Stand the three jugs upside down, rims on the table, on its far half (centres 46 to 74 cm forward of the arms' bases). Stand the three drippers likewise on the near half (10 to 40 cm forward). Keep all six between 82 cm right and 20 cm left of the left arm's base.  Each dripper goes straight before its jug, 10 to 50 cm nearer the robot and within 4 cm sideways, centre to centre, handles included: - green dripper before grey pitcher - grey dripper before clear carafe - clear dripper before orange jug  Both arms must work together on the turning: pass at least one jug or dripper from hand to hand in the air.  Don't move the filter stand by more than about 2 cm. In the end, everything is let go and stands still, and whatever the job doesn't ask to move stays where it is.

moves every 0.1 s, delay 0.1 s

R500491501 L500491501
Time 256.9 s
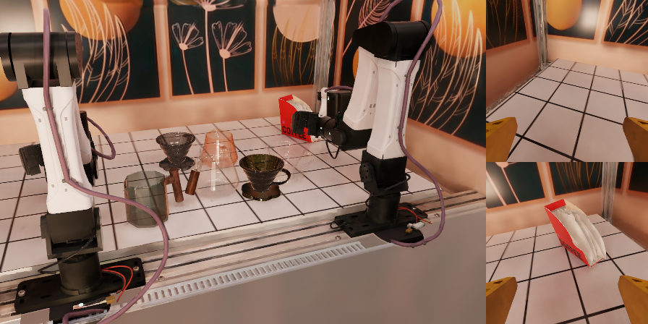C523 R550589537481516597598514517093 L390585474437513576577495564093

R499483502 L500481502
R499465502 L499462502
R498450504 L499444503
R489443509497498499500 L501440522496504499500
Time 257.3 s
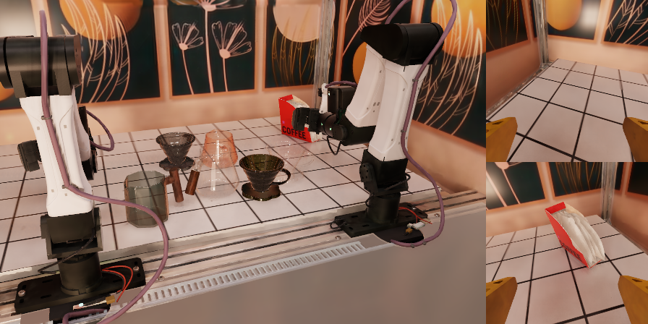C523 R550583537481516597598513517093 L390579473437513576577495564093

R479447512489495496500 L504450538487507496500
R464461510478491492500 L510473552475512492500
R454475504470487489500 L518493557468516490500
R452489492465486486500 L528509547462519488500
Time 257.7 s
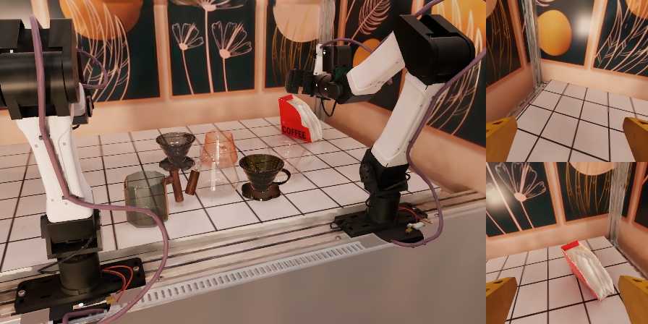C523 R545562542478514597597514520093 L389558483439513578578495562093

R455498482463485484500 L535514533460520487500
R461508469462485482500 L543508510461520487500
R467510458462485480500 L547502495463520487500
R476509448465486480500 L552502474463520487500
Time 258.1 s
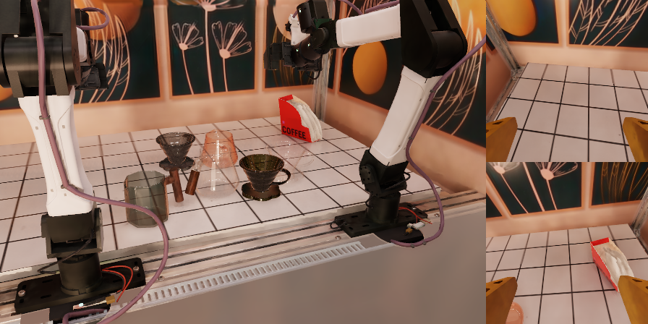C523 R527549541467545583594509533093 L397553500458546578589504546093

R483507442467486480500 L555503460463519487500
R494510440470488481500 L553505449465517488500
R500510440472489482500 L550505444468515489500
R506511444476491483500 L540505445472512491500
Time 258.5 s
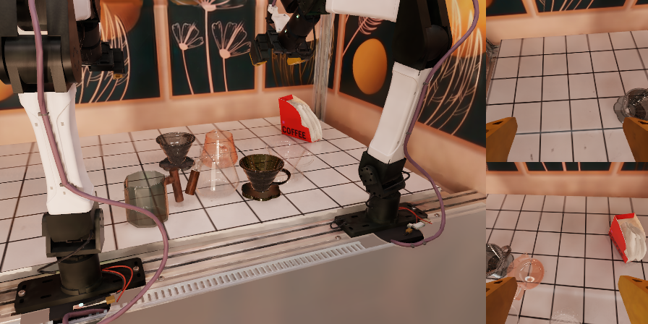C523 R519546528466570563590504544093 L412548492477570568596504528093

R508508449479492485500 L534503447476510492500
R509506456482493488500 L527499454481508494500
R509504463485494490500 L523496460485507494500
R508503473489496493500 L516495471490505496500
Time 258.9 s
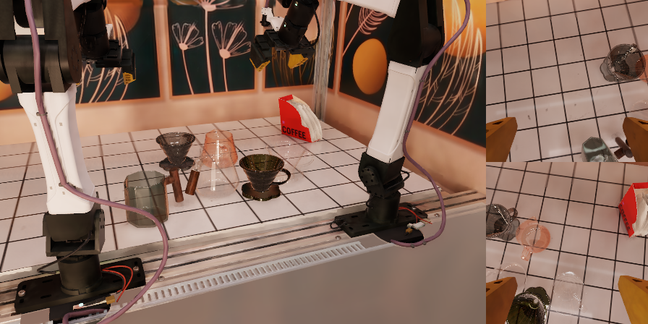C523 R519547516471582548586501550093 L421549481487583554598503520093

R505503482493498495500 L510495481494503497500
R503502488495499497500 L507495487497502498500
R501500492497499498500 L505493491
R500499494497499499500 L505492494
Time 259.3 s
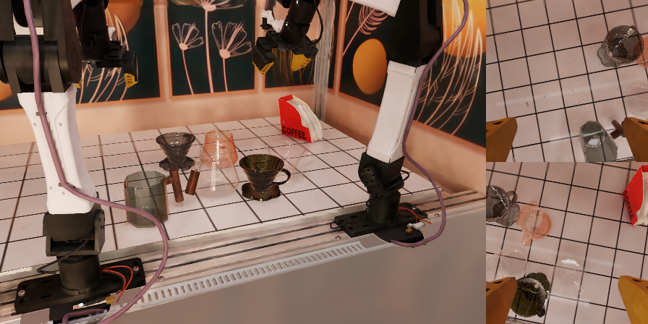C523 R521548511474587541585500552093 L423549476490588547599502517093

R500498495 L505491494
R500498495 L504492495
R500499496 L503494497
R500500497 L502496497
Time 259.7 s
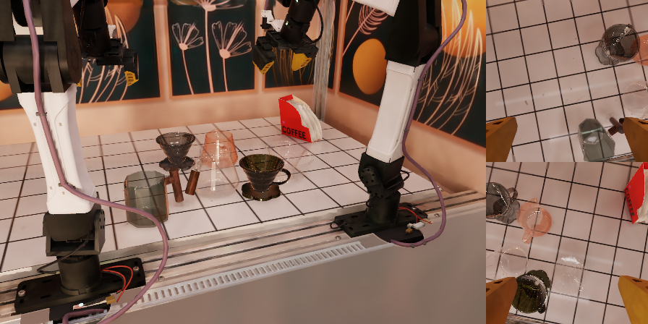C523 R521548510475588540585500553093 L424548475491588546599501516093

L501496498
L500497499
L500497500
hold
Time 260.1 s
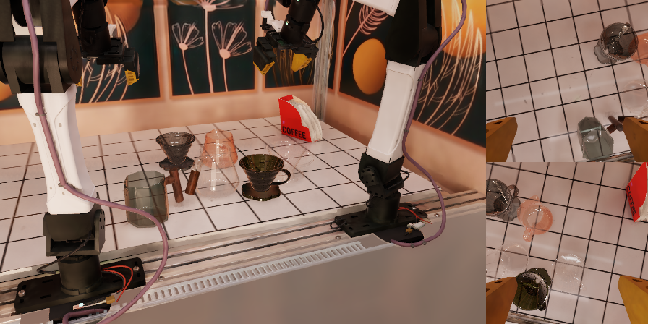C523 R521548509475589539585501553093 L425548474492588546599501515093

hold
hold
hold
L503508494499501500460
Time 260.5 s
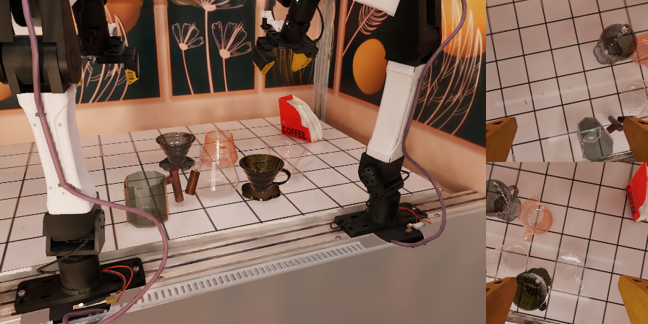C523 R521548509475589539585501553093 L425547474492588547599501515093

L505516488497501500460
L510531477495502500468
L513544472492502500488
L515555466491502501494
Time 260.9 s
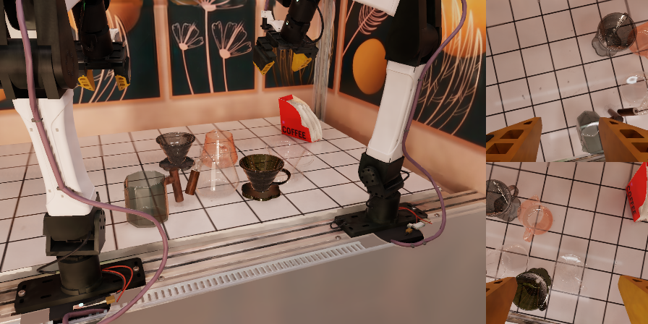C523 R521548509475589539585501553093 L428551468494590544599501512046

L516559465491501501500
L515558466492499501500
L513554470493498501500
L509547476495497502500
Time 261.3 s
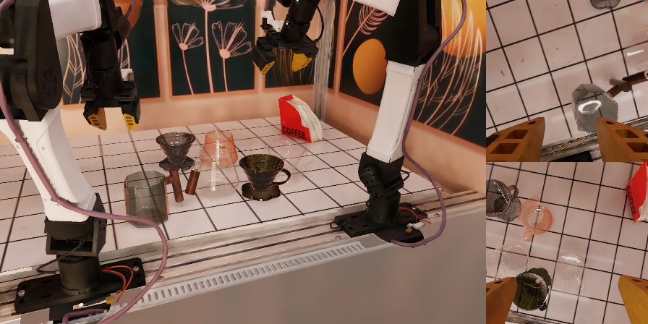C523 R521548509475589539585501553093 L435569454497594533600501505043

L507543479495497502500
L504535484497496502500
L501530488497496502500
L498520494499495502500
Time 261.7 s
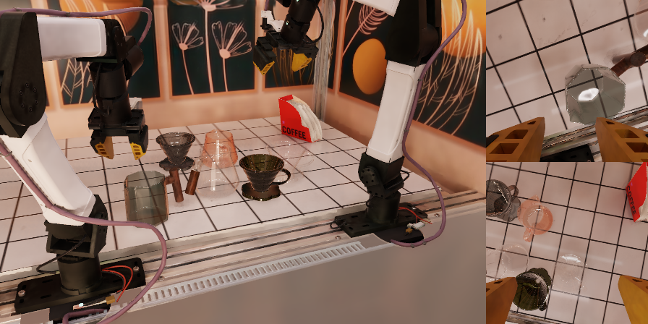C523 R521548509475589539585501553093 L439580445498596527600501502043

L496514499500495502500
L495510502500495503500
L495510501500496503500
L495511501499496503500
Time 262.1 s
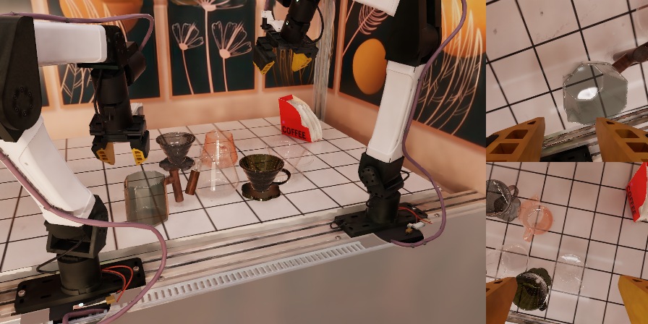C523 R521548509475589539585501553093 L440582444498596527600501503043

L495511500499496503500
L495509500499497502500
L497506501
L498503501
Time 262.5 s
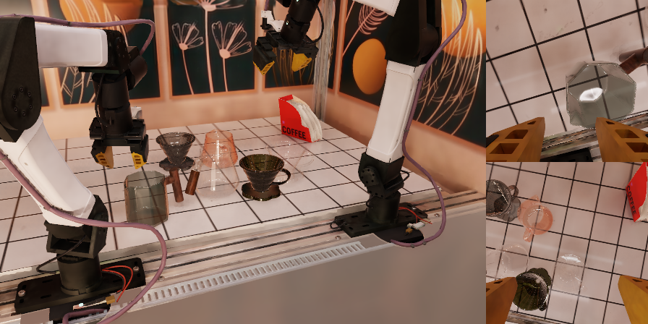C523 R521548509475589539585501553093 L439584444496596527600503506043

L499502501
L499502500
L500502499
L500502499
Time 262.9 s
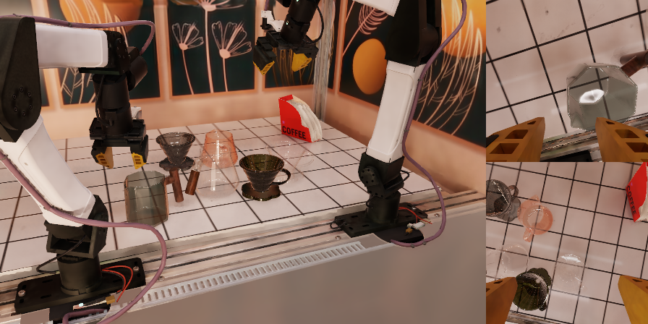C523 R521548509475589539585501553093 L439584444495596527600503506043

hold
hold
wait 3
L500510503
L500520506
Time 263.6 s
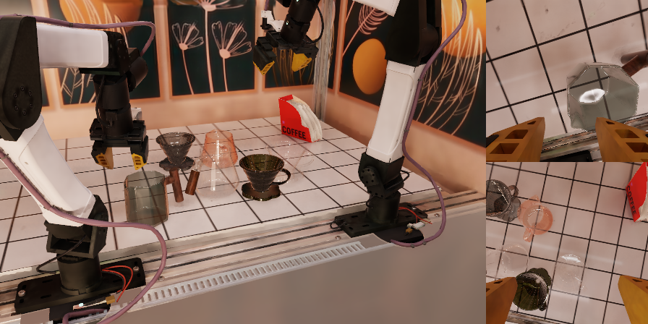C523 R521548509475589539585501553093 L439584444495596527600503506043

L500529509
L499531512
L499524514503500499500
L499517514504501499500
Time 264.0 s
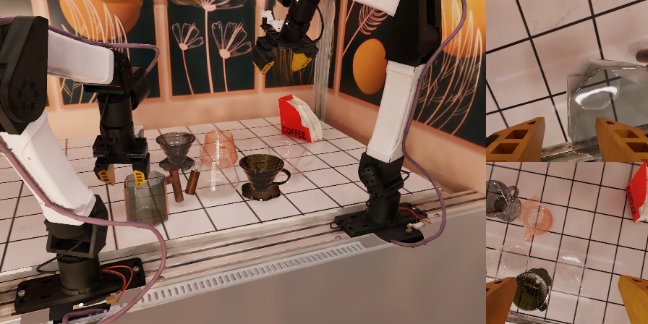C523 R521548509475589539585501553093 L438595444494597522600505507043

L500507512504501499500
L500501509504501499500
L500499507503501499500
L500499504
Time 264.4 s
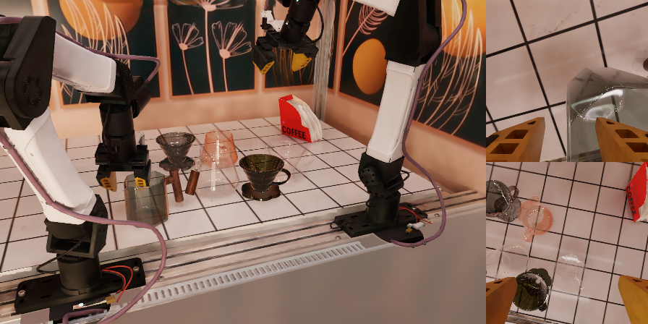C523 R521548509475588539585501553093 L438598447494597525600504507043

L499499503
L499499502
hold
hold
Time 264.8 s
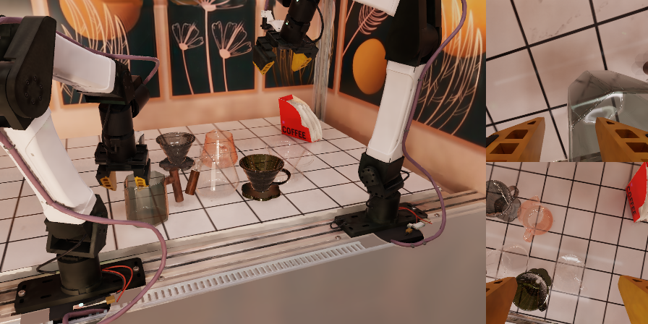C523 R521548509475588539585501553093 L438598447494597525600504507043

hold
hold
hold
L501500500500500500460
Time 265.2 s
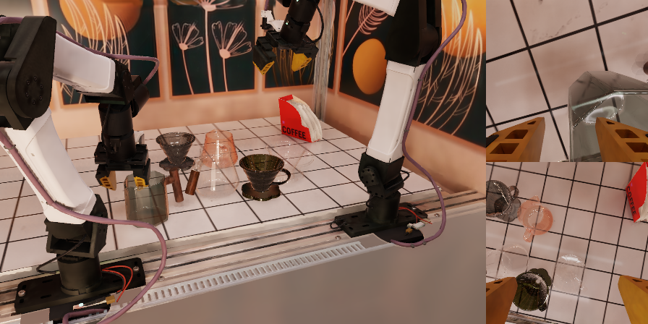C523 R521548509475588539585501553093 L438598448494596526600504506043

L501500500500500500460
L501499500500500500479
hold
hold
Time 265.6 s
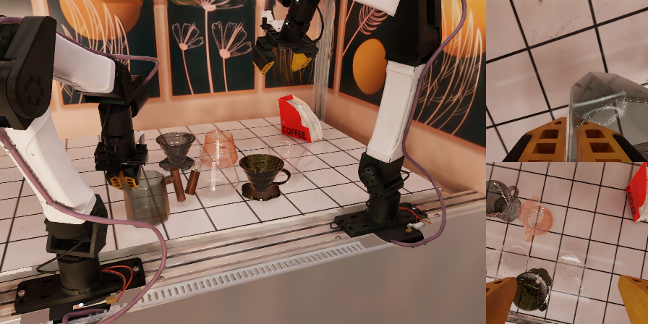C523 R521548509475588539585501553093 L438598448494596526600504506004

hold
R497501493498500502487 L498492498
R494502485496500503487 L495484497
R492504476493499505493 L490470495502500499497
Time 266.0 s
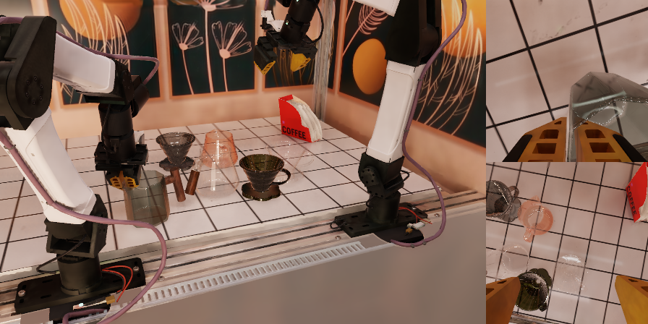C523 R521548509474589539585502553084 L438598448494596526600504506004

R492506469491499507500 L487456495505501499497
R493508460487500508500 L493450507517503496497
R492509453484500509500 L501452517526506495497
R491511446480500510500 L506460523531508494497
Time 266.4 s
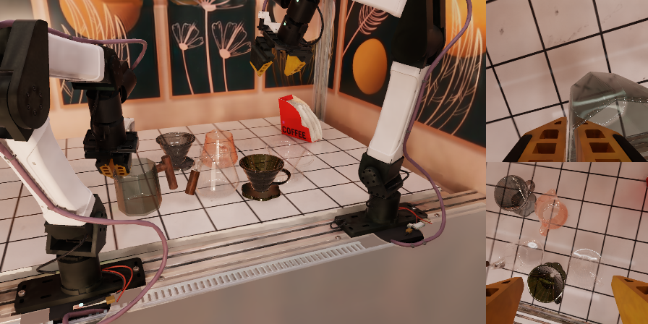C523 R517548501467589532583512554081 L434589447495595532600503507004

R492513441477500510500 L509463531535508493497
R494514440474501509500 L509466537537508493497
R494512440473501509500 L510463541540508492497
R493511445472501508500 L511456545543508492497
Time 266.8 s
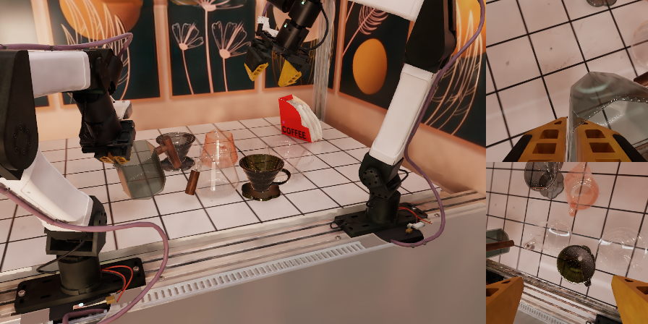C523 R512550486456588515580531552081 L435583451502584555600497502004

R492510448471501507500 L512450547546508492497
R488507455471501507500 L512444549548509493497
R486505459471501507500 L512439549550509493497
R483501466471501507500 L511434549551508493497
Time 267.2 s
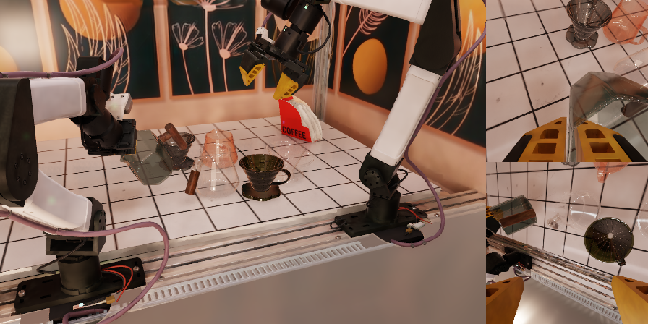C523 R509552473449586494577549541081 L437581460510564576599490495004

R480500471472500507500 L511429548552508493497
R478499477471500507500 L510425543551508494497
R476500482471500506500 L509425537549507494497
R475498488470500506500 L508426527546507495497
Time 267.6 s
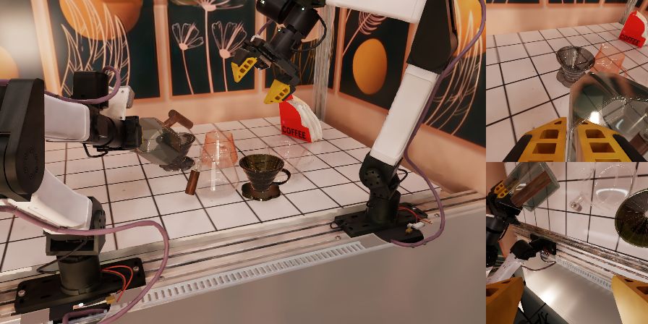C523 R503550465442578475573563527081 L439576471518537591598488486004

R474496493470500506500 L507429518543506495497
R473491502470500506500 L505429511540505495497
R472484507471500507500 L505433506537505496497
R470479514471500508500 L503441502530504496497
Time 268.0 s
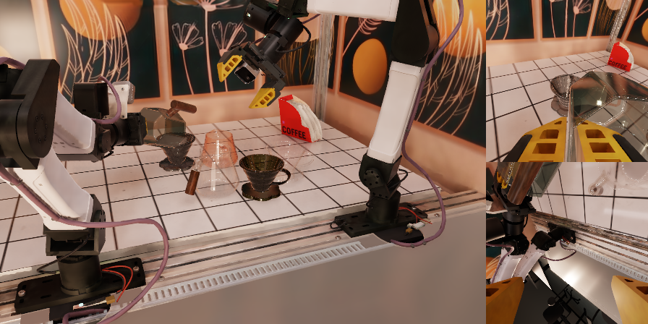C523 R494550465439566457571570508081 L441570476523515596597489479004

R472478517471499507500 L502448500524503497497
R473481523470499505500 L501454499520502498497
R476484525469499504500 L501460499517501498497
R480489524470500504500 L500464499515501498497
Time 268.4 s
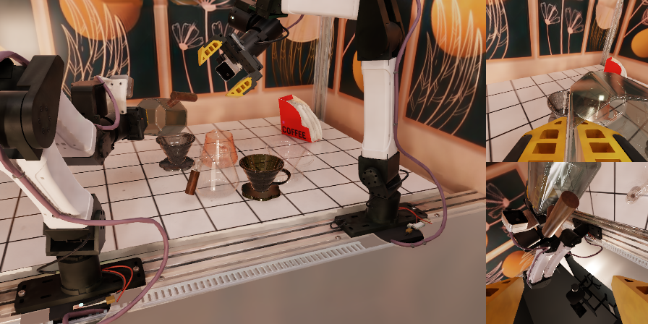C523 R482545475433550445564576491081 L442565477525504597596491475004

R482492522471500504500 L500466499514500498497
R482495510475500503500 L500469499513500498497
R479498501478500503500 L500472499512500499497
R480500490483500501500 L500476499510500500497
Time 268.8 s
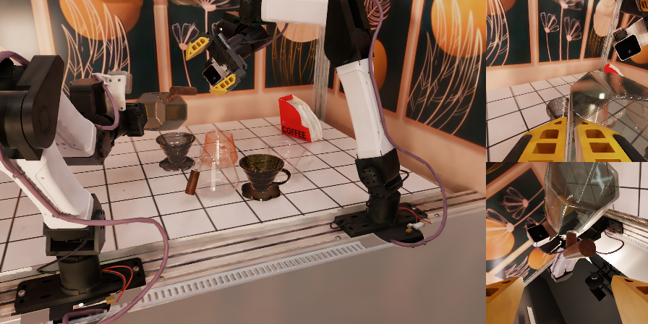C523 R475544483431537438561576477081 L442562477526500597596490475004

R479503485488500501500 L500482499508500500497
R482505481490499500500 L499488499505500500497
R486501481493499501500 L499492499503500500497
R491492485495500503473 L499496500
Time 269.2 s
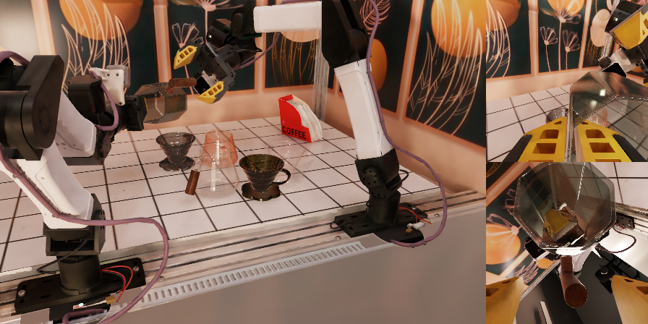C523 R468549480431531435563571468081 L442557477526492596596492474004

R495488486497500504473
R499489489497499503487
R502491492497499502500
R504494494497499501500
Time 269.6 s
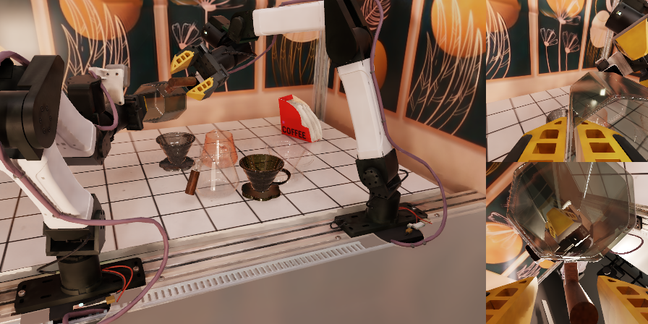C523 R465548478430529435561572467054 L442557477526492596596492474004

R505495494497499501500
R506495494497499501500
R506495493497498501500
R505494494497498501500
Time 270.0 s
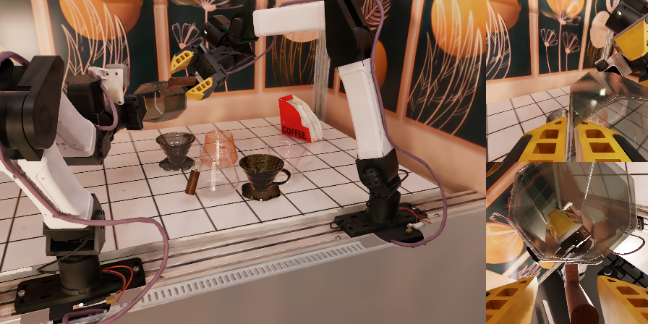C523 R464548478430528435560572466054 L442557477526491596596492474004

R504495495
R503497496
R503499497
R502501498
